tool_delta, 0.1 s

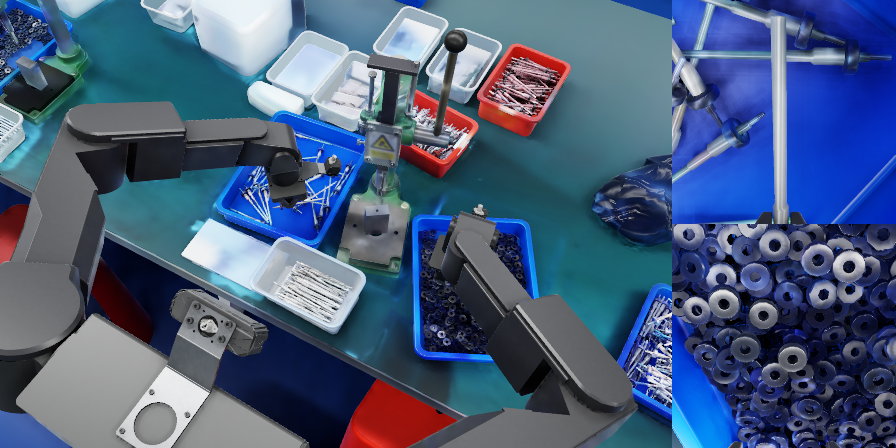R 211 1033 549, 0 100 3, 93 1 -38, 27. L -90 1070 749, 4 100 -1, 19 -1 -98, 6. Camera 1137, 0 84 55, 100 0 0

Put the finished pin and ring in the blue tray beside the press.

R497504509498497500502 L492487532501497497494
